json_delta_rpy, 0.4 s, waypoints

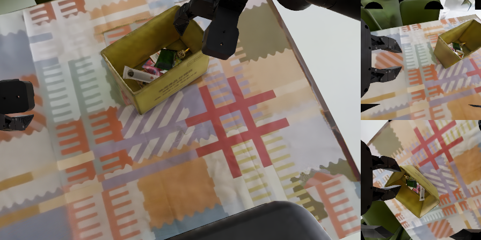R 499 -152 202, 22 15 -97, 47 85 24, 47. L 462 250 184, 35 -13 -93, -90 23 -37, 46. Camera 151 2 793, 27 -9 -96, -33 -94 0

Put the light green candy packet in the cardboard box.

{"right": {"position": {"x": -36.6, "y": -58.5, "z": 1.7}, "rotation": {"roll": -0.8, "pitch": -7.8, "yaw": -0.7}}, "left": {"position": {"x": 0.5, "y": 0.5, "z": -0.1}, "rotation": {"roll": 0.0, "pitch": 0.5, "yaw": 0.2}, "grip": 0.43}}
